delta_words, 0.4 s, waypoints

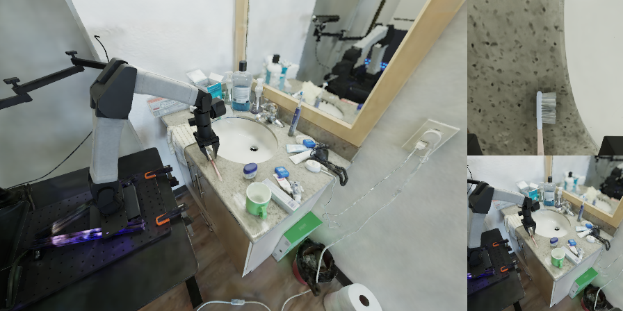R -86 493 495, 5 100 -4, 92 -3 40, 31. Camera 518, 1 70 72, 100 -1 0

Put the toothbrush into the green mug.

R left 2 down 16 away 1 tipnear 1 tipleft 1 close 1
